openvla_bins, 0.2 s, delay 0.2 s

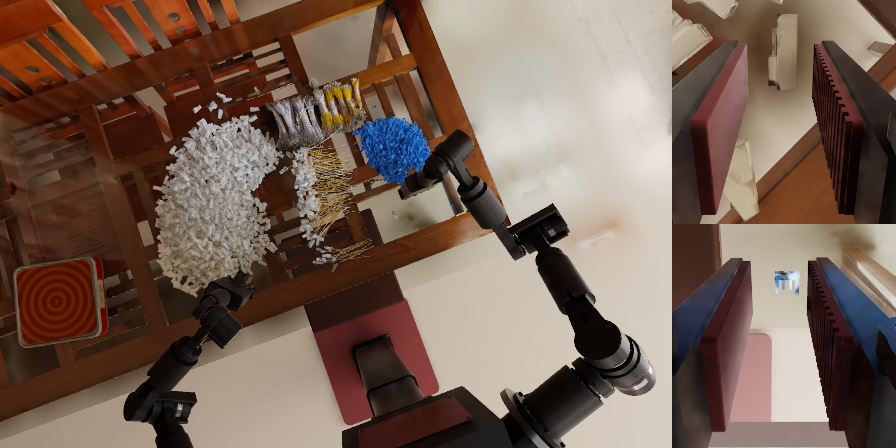R 228 -93 1375, 0 11 99, 93 -36 4, 21. L -271 179 1340, 6 -2 100, 89 45 -5, 25. Camera 1375, 0 -11 -99

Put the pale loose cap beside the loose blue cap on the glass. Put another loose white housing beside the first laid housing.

127 128 129 128 129 130 22 128 128 129 128 128 128 24
